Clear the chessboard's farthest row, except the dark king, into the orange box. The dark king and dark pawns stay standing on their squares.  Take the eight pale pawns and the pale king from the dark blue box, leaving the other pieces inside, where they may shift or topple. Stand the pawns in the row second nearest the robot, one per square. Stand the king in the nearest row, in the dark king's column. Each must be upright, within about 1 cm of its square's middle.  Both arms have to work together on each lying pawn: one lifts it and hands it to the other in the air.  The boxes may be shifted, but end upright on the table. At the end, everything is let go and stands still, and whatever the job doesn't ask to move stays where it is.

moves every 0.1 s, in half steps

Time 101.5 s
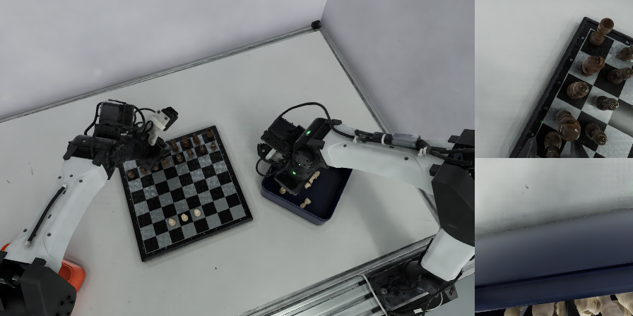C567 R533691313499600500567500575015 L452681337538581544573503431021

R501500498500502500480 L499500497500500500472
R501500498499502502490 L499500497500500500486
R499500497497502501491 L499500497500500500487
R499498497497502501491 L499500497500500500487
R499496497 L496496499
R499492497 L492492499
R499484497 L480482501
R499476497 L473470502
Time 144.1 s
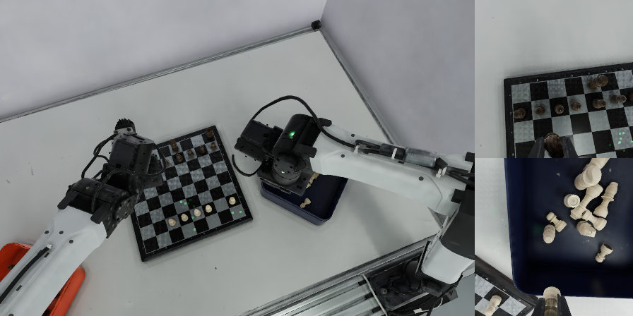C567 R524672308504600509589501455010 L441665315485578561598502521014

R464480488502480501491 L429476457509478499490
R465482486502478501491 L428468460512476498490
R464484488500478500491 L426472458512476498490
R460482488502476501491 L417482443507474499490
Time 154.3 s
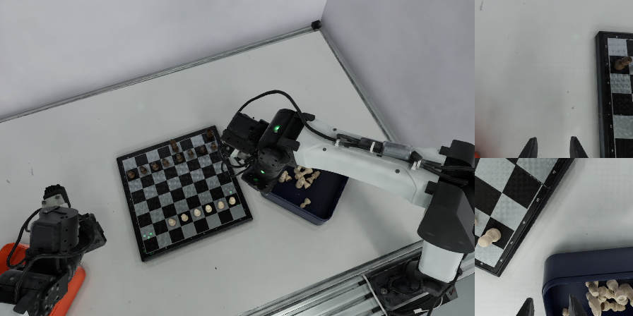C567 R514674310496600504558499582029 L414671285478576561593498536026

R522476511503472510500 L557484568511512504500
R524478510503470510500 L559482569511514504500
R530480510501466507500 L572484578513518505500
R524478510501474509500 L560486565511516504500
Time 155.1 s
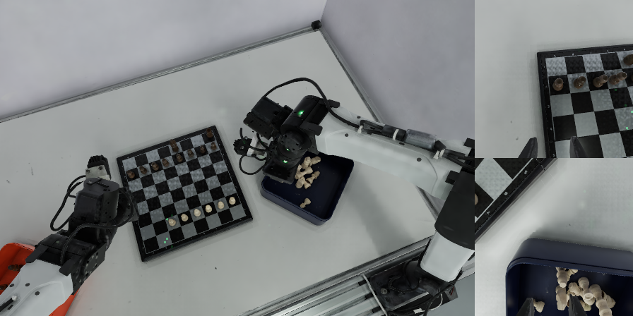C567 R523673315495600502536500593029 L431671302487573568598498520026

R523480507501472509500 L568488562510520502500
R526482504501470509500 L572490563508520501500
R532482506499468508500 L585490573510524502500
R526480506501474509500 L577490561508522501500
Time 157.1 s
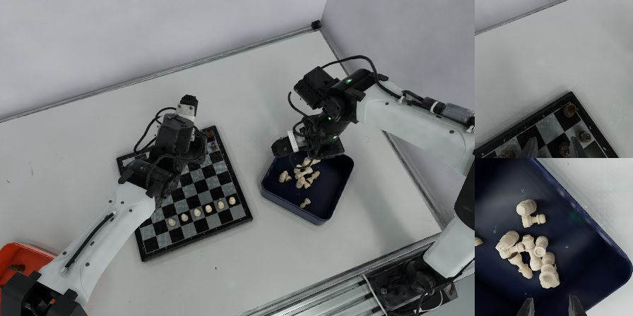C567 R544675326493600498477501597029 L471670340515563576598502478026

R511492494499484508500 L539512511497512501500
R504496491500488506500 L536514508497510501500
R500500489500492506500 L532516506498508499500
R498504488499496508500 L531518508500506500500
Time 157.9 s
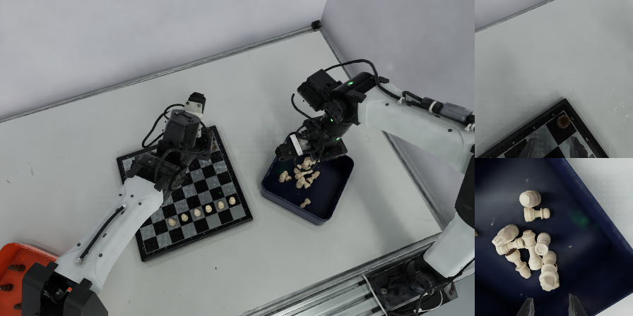C567 R546678326493600497471501596029 L474673344518564575597503475026

R497496490498500506500 L524504499
R497496490498500506500 L524502499
R497496490498500506500 L524502499
R497496490498500506500 L522502500
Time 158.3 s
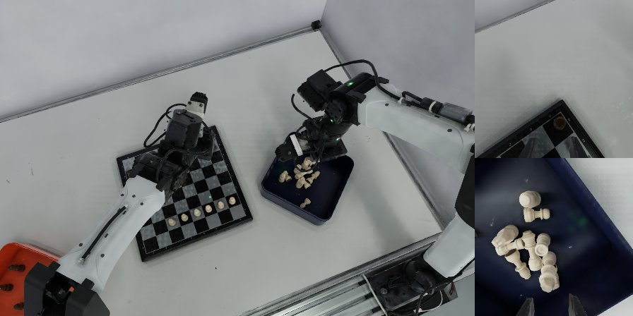C567 R546678326493600497471501596029 L476672344518564575597503474026

R497494490498500506500 L515504500
R499492493 L504504500
R499490497 L497504501
R498490499 L496500500
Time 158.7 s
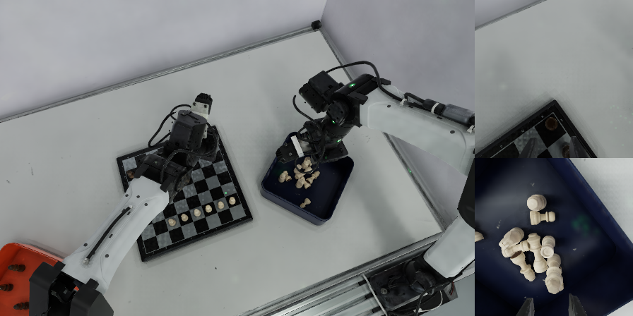C567 R546678324491600496471501596029 L478673343520564574596502473026

R499496502 L496500500
L496500500
L496500500
hold
R497512501 L499512504
R496522500 L500524506
R496532500 L501534513
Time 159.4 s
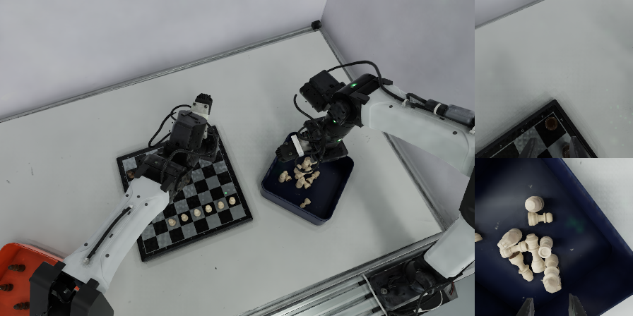C567 R545678325490599497471500596029 L478674343519564574596502473026

R494540500 L503538519
R494534500 L504526517
R494536500 L505510519
R496540499 L507496520505500498500
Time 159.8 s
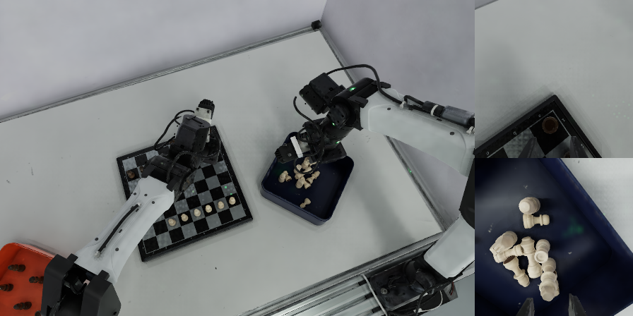C567 R545680325489599499471498596029 L479681345519566573596503473026

R497540497495500496500 L506488522508500497500
R498542495493502495500 L504498517
R497540497495502496500 L500508511
R498536495495502496500 L502506512
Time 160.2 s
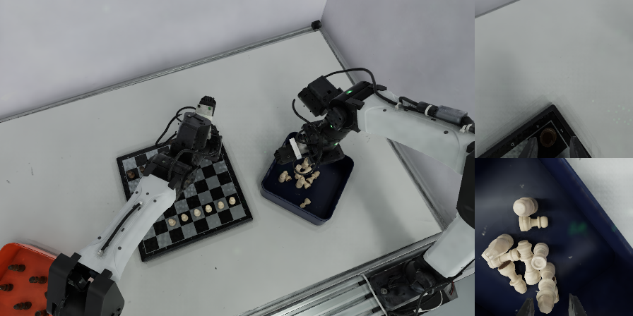C567 R545683326489599499471498596029 L480681347520564574596503473026

R499536493495502496500 L501504513
R498534495495500496500 L499502513
R499534493493500495500 L498502510
R497534492493500495500 L497504507
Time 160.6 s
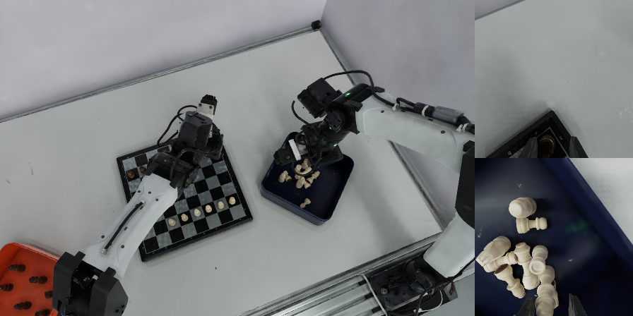C567 R544684326489599499471498596029 L480681348520563575596502472026

R499530493493502495500 L496504505
R499528493493502495500 L496502505
R499526491493502495500 L496502505
R499524491493500495500 L496500505
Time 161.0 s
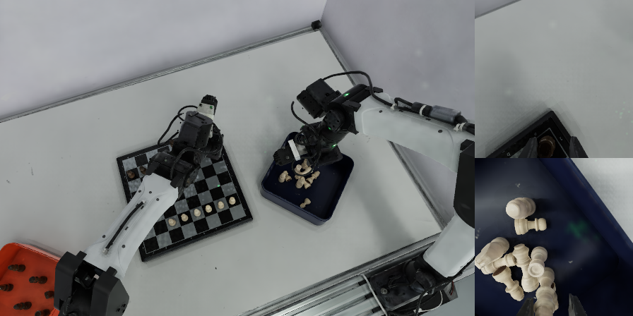C567 R544685326489599499471498596029 L480681348520564575596502472026

R499524491495500496500 L496500505
R499524491495500496500 L495502502
R499522491495502496500 L495500502
R499514493 L495500502
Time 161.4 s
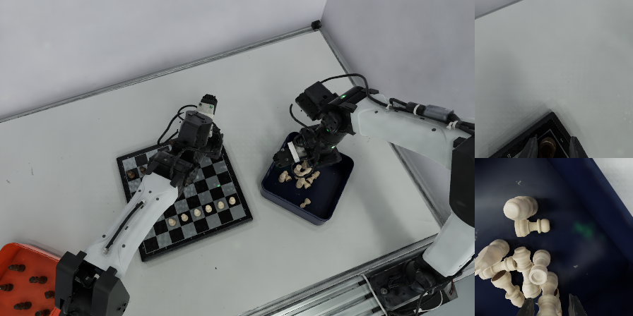C567 R545688325490599496471501596029 L480682349520564575596502472026

R497504497
hold
hold
hold
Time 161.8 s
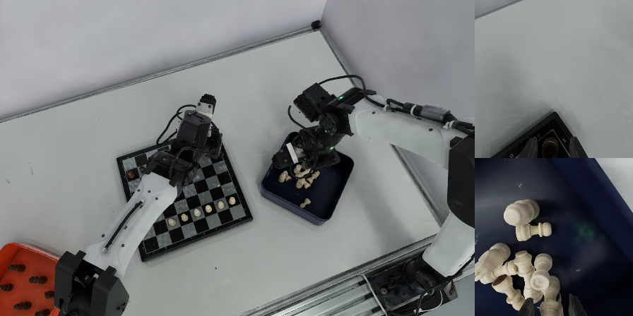C567 R544688325491599496472501596029 L480682349520564575596502473026

hold
R500498500500500500471 L503500499500500500474
R500498500500498500471 L503500499500500500473
R500498500500498500485 L503500499500500500486
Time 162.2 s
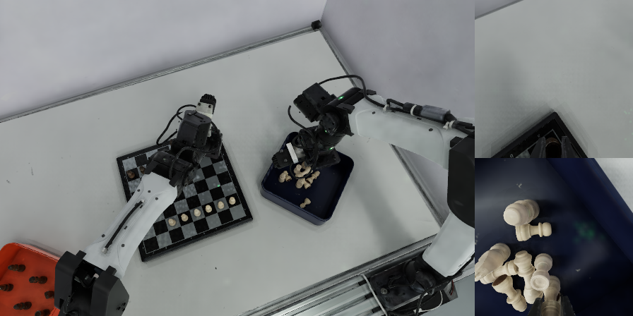C567 R544688325491599496472501596015 L480682349520564575596502473012

R499498502500498500486 L503500499500500500489
R499498502500498500486 L500500500500500500489
R499498502502498501486 L500500500500500500489
R499494504 L503496499
R499492504 L503492499503502499490
R499486502 L503478499
R499478502 L503466499505500498490
R499466504 L501442498508500497490
R499456504 L499418497508500497490
R499440504 L485402483503494497490
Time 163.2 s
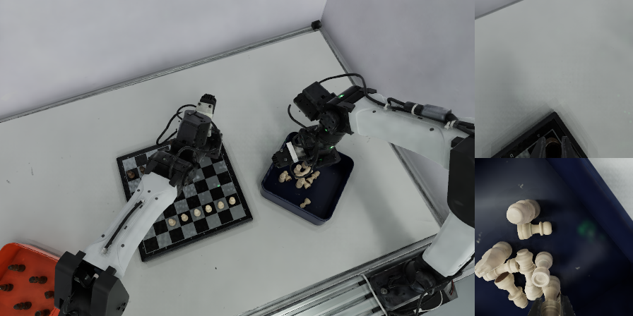C567 R544687325491599495472502596015 L479681348520564574596503472012

R499432502 L471386471498488499490
R499422497 L458386460497482497490
R499414497 L446400453497478497490
R492416493 L429434441497470497490
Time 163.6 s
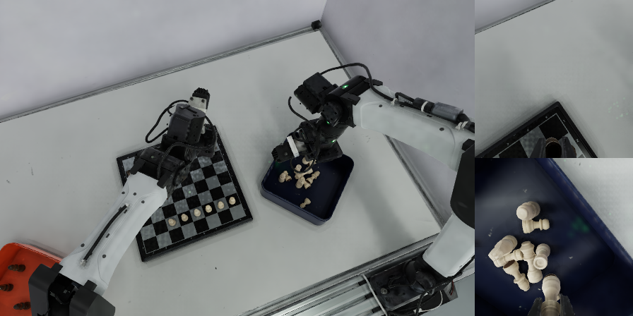C567 R543679326491599496472502596015 L476669343517566573597502476012

R488424487 L417458439497466497490
R491440484 L424466453500468496490
R488450480 L426458460505466493490
R485452483 L426450460510464491490
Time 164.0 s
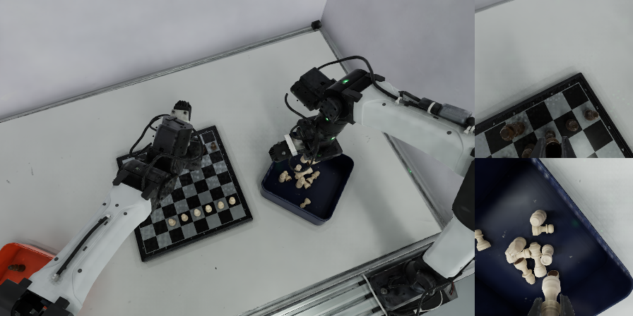C567 R541674323491599495470502595015 L466671333508571570599501487012

R479450483504506501490 L417452448509462493490
R483454489504506501490 L435448463511470494490
R479458487504506501490 L433448467511468494490
R478460485504506501490 L429454461511466494490
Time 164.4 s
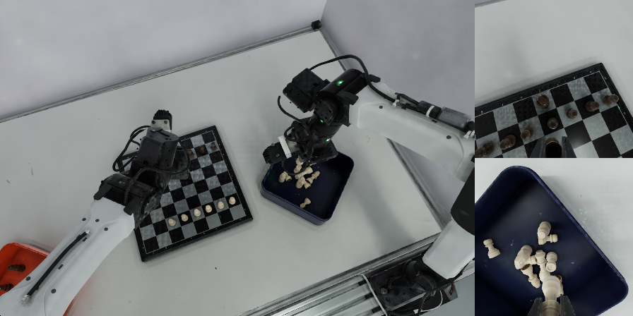C567 R537672321491599495470502595015 L458668326501572570600500498012

R471462482504506501490 L417468443507464494490
R475466486504504501490 L430468455506468496490
R474470485504506501490 L429462457509468495490
R470476484504506501490 L428464454509466495490
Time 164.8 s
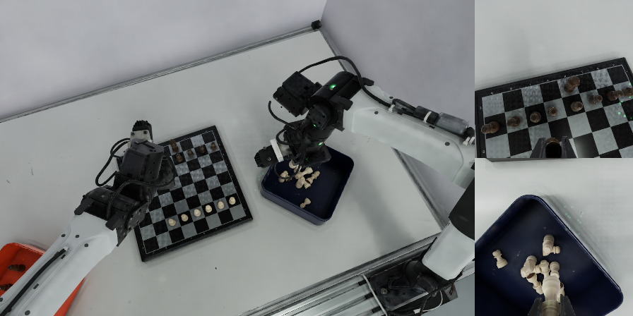C567 R532669318490599495470502595015 L449667318494573569599498510012

R463478479502506501490 L416476434504464495490
R470482484502506501490 L428474450505468498490
R467486485503508499490 L425474451505468498490
R464494481501508498490 L425478446505466498490
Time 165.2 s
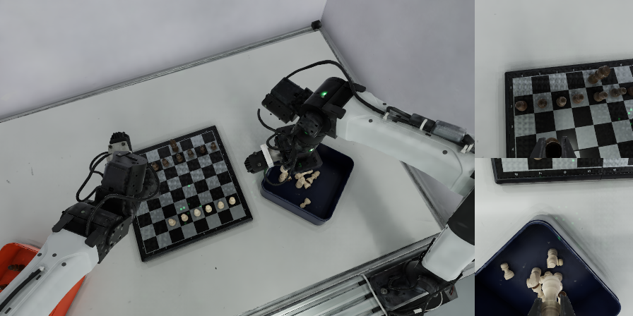C567 R526667314489599496470500595015 L440666310488573567598497521012

R455496478501506498490 L414486429501464498490
R464496483501506498490 L426484443503468499490
R465494484501508498490 L425482440502468501490
R465494486501508498490 L423488435500466500490
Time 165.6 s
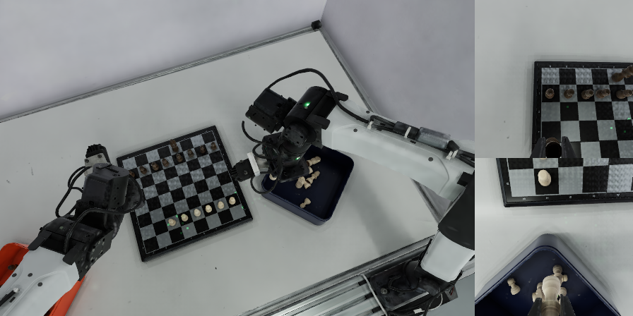C567 R520668310489599495470501595015 L432665303482574565594495533012

R456494480503508499490 L413496420496464500490
R464494483503506497490 L425494434497468501490
R466496482501506496490 L423494433497468501490
R463494485503508497490 L423496428497468501490
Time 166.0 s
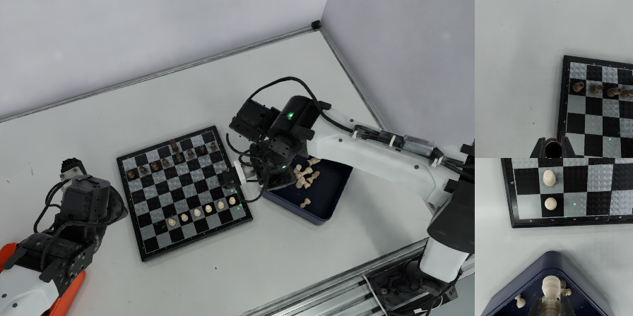C567 R513668306489599496470501596015 L423664295476575562590494543012

R457494483503508499490 L413502416495464502490
R467496485503506499490 L425500429495470502490
R465496484501506498490 L427498430495470502490
R463494485501508496490 L426502425495468502490
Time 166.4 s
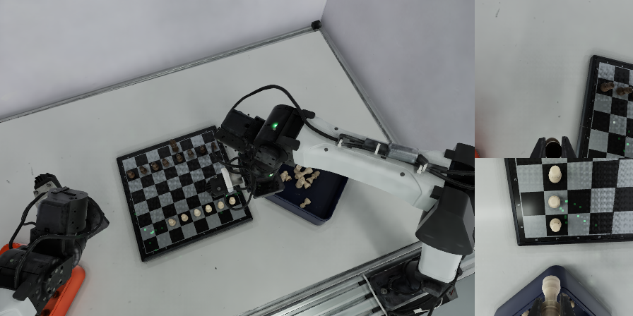C567 R507668302489599496471501596015 L414663287470576557584493554012

R454494481503508499490 L416506413492466503490
R465496484503506497490 L429504424494470504490
R469496481501506496490 L429502424494470504490
R465494484501508496490 L428506422492470503490
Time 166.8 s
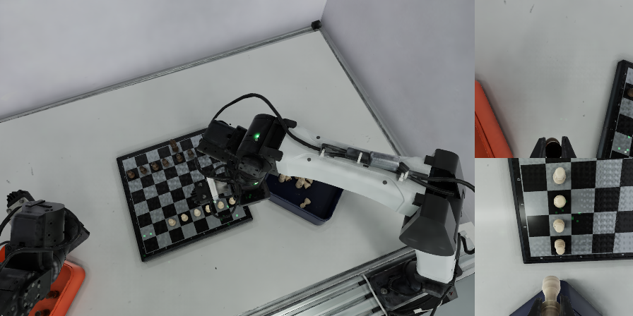C567 R500668298489599496471501596015 L405662279464578552577493563012

R455494482503508499490 L418510409490466503490
R468498483503506499490 L432508421492470503490
R471498482501506496490 L434508422492472503490
R467496485501506496490 L435510420490470503490
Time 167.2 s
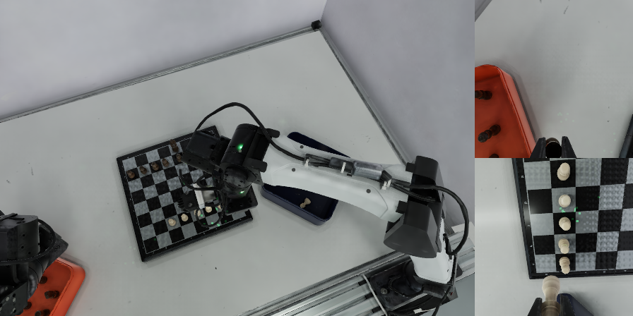C567 R494668294489599495472502596015 L396662271459579546569493572012

R457494483503506499490 L420512408488466502490
R469498486503506497490 L437512421490472503490
R474502483501506496490 L442512419490474503490
R474500485501506496490 L443514417489474500490
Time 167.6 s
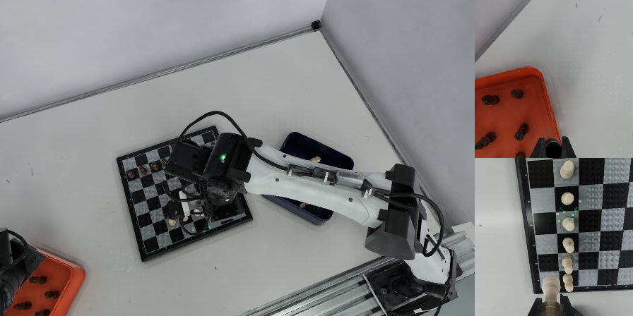C567 R487669290489599495472502596015 L386662263454580539559495580012

R467502487503506499490 L429514407489470500490
R477502489503506497490 L444514419489474500490
R479506487503506497490 L451518422490478498490
R478506489503506499490 L454524421488478497490
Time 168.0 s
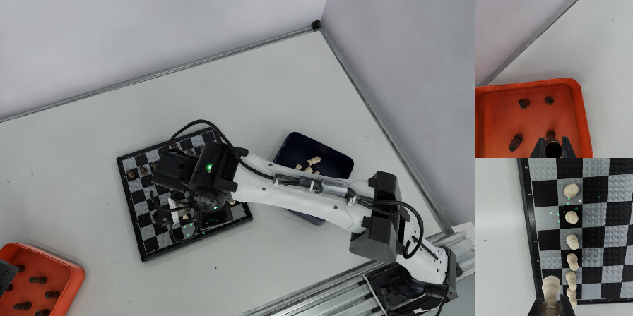C567 R482670287489599495473502596015 L376661254450580531547495588012

R473508491504506501490 L444526413486476497490
R472516489504506501490 L441536410486474497490
R472522489504506500490 L446544414486476497490
R478516496504504500490 L466544433487484495490
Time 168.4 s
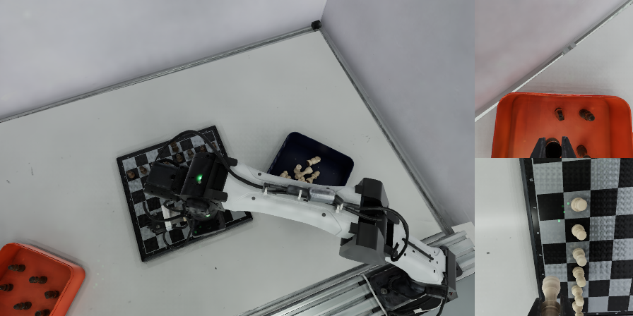C567 R478674284490599495473502596015 L366664242447583520533499594012

R480522501504504501490 L475556449491488496490
R487526506504504501490 L483564467494494498490
R488520508504504501490 L488566470494494498490
R491528507 L494566478
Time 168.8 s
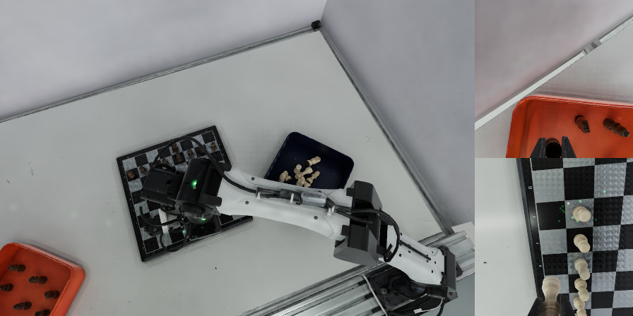C567 R477676284489599495474502596015 L363672238448584515529501596012

R493528506 L498554488
R495530507 L501552492
R497526507503504497490 L503550488
R494516509 L503538488
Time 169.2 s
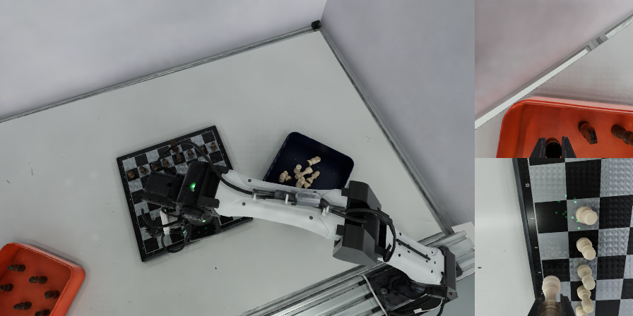C567 R477680283491599494474503596015 L363677238448584515529501596012

R493514508 L503534488
R493512508 L503532486
R493508508505502504490 L504534484
R493508508505502504490 L506536481
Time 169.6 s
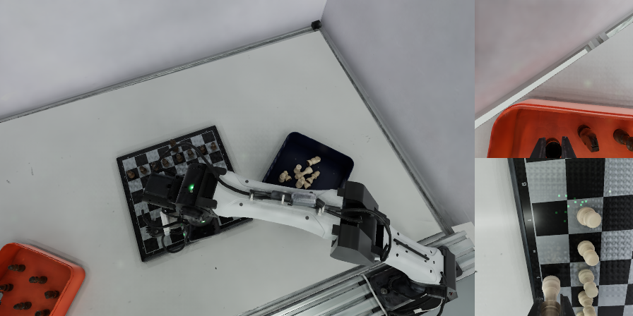C567 R477683284492599494474503597015 L362680239447583516529500596012

R495512507 L505536483
R494502509505502504490 L506530481
R493498508505502504490 L506524481
R495496507 L506518481
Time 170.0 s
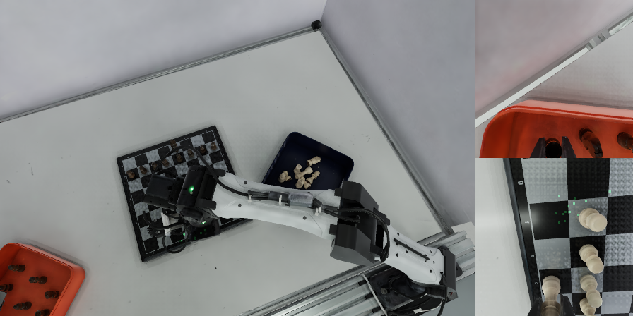C567 R477684284491599494474503597015 L362682239447583516529499596012

R495492507 L506518481
R497492507 L506518479
R497492507 L506516481
R498492506 L503508488
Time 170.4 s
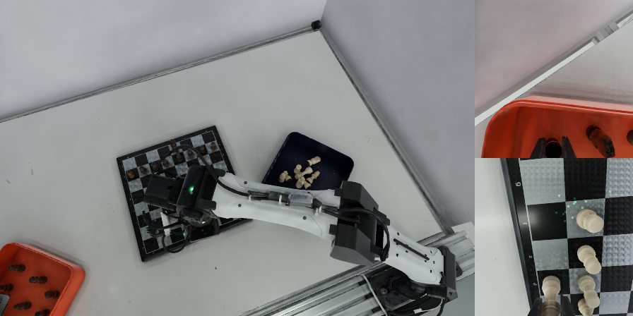C567 R476684284491599495474502597015 L363684237448584515529501596012

R499492504 L500502494
R499492502
R499492502
R499492502 L498496499
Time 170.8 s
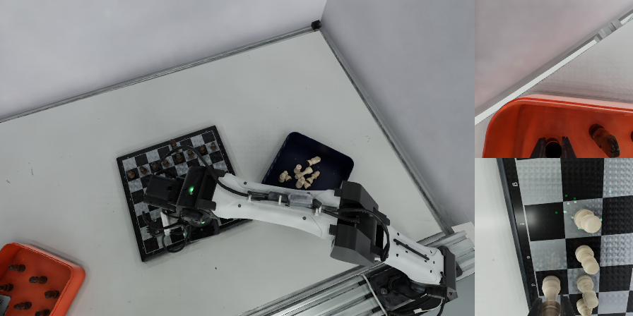C567 R476685284491600496475501597015 L363685237448584515529501596012

R499492502 L498496499
R499492502 L498496499
R499492502 L498496499
R499492502 L498496499
R499494502 L498496499
R499494502
R499494502
R500494500
R500494500
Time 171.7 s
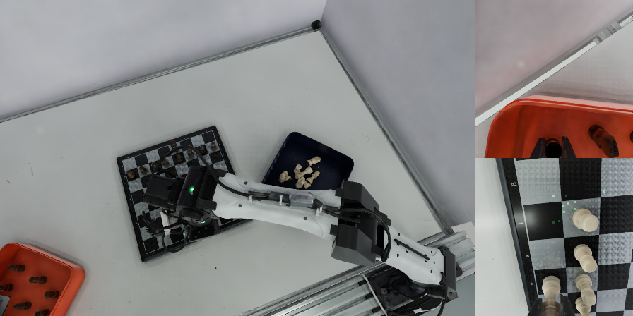C567 R476684285491600497475501597015 L363684237448584515528501596012

hold
hold
hold
hold
R500502500500500500518 L500500500500500500515
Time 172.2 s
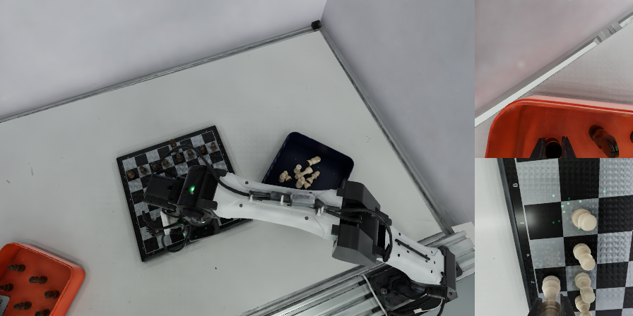C567 R476684285490599497475501597015 L363684237447584515528501596012

R500502500500500500518 L500500500500500500515
R500502500500500500516 L500500500500500500513
hold
hold
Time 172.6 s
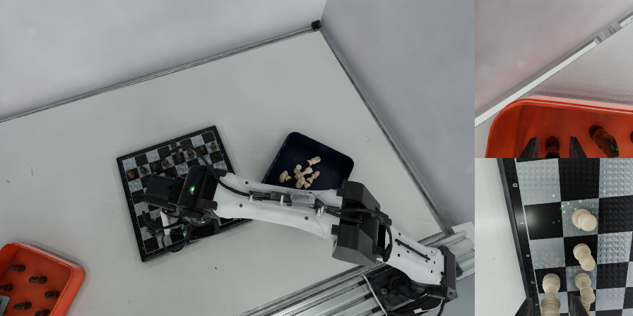C567 R476684285490599497475501597031 L363684237447584515528501596025

hold
R500496500 L502496501
R500492500 L503490499
R502482501 L505476498
R502472501 L507462499
R502458501 L514446501500502500500
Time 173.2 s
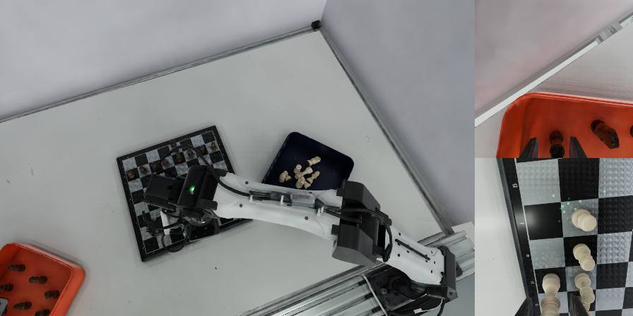C567 R476683285490599497475500597031 L364682235447584514528502596025

R501444503500500504500 L520434508503504499500
R514446503499500502500 L542434519506512496500
R528454505499498497500 L565442526508522490500
R526466506 L558464521504518489500
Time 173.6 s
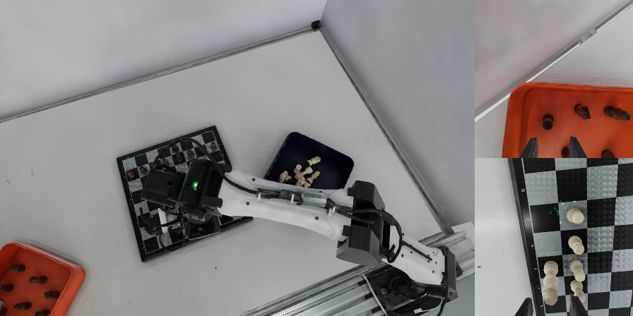C567 R477676285488599497475499597031 L369672237448583520535499594025

R530478506498496495500 L567476527506520485500
R536490506498494495500 L575482534509522484500
R539496509498492495500 L584482542511526483500
R544494513496490499500 L591478547514528480500
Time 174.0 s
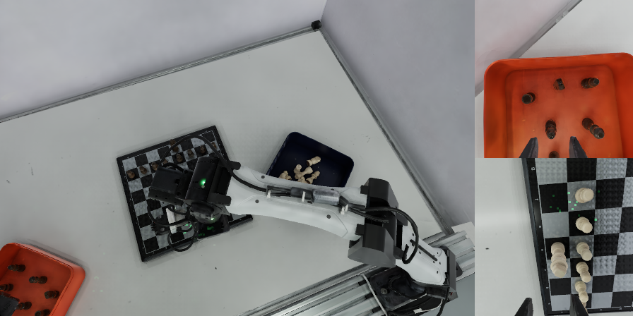C567 R482674284491600497473501596031 L378670240454584527546497589025

R538488519498490506500 L593478548514528480500
R538490517498488506500 L595478549515528478500
R542492519497486507500 L597478549517530479500
R545496518496484509500 L598478550517530479500
